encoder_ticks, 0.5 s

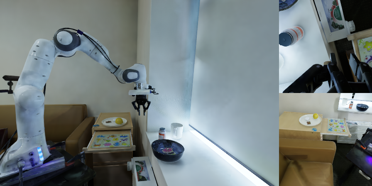R joints -8 19 -20 -109 3 130 -55, 560 -289 234, -1 -6 -100, -42 91 -6, 31. Camera -204 -851 506, 79 60 -13, 61 -79 0
1960,2268,1822,808,2087,3522,1420,31

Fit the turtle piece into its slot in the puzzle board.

1760,2352,1860,864,2127,3589,886,31
